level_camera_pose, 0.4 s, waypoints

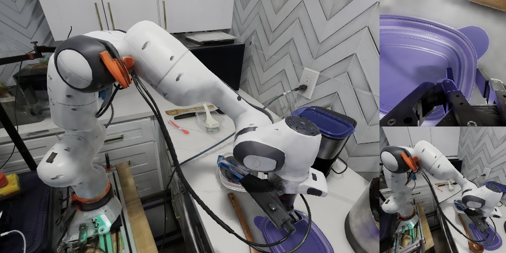R 247 568 329, 5 100 0, -41 2 91, 34. Camera 582, -1 57 82, 100 2 0
R562642332505600500459502591034

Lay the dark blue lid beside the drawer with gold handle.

R561639334505600502459500591000
